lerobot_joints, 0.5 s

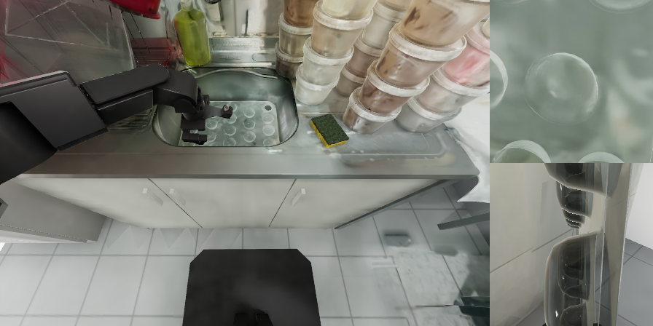R joints 24 35 -34 -95 28 -49 -22, 354 -567 239, 58 -14 80, -80 11 59, 17. L joints 62 -32 -80 76 42 -42 -64, 608 163 -59, 20 -1 -98, -98 0 -20, 99. Torso joints 60. Base. Camera 219 25 398, 49 0 -87, -1 -100 0
{"right_j1.pos": 24.1, "right_j2.pos": 35.2, "right_j3.pos": -34.3, "right_j4.pos": -95.0, "right_j5.pos": 28.0, "right_j6.pos": -49.3, "right_j7.pos": -22.1, "right_grip.pos": 17, "left_j1.pos": 61.9, "left_j2.pos": -31.9, "left_j3.pos": -79.7, "left_j4.pos": 75.5, "left_j5.pos": 42.1, "left_j6.pos": -41.6, "left_j7.pos": -64.1, "left_grip.pos": 99, "t1.pos": 60.0, "forward.pos": 0.0, "left.pos": 0.0, "turn_left.pos": 0.0}

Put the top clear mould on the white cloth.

{"right_j1.pos": 24.0, "right_j2.pos": 42.8, "right_j3.pos": -32.0, "right_j4.pos": -76.6, "right_j5.pos": 15.5, "right_j6.pos": -43.1, "right_j7.pos": -40.3, "right_grip.pos": 0, "left_j1.pos": 61.9, "left_j2.pos": -31.4, "left_j3.pos": -79.9, "left_j4.pos": 75.4, "left_j5.pos": 42.1, "left_j6.pos": -41.6, "left_j7.pos": -64.0, "left_grip.pos": 100, "t1.pos": 60.0, "forward.pos": 0.0, "left.pos": 0.0, "turn_left.pos": 0.0}
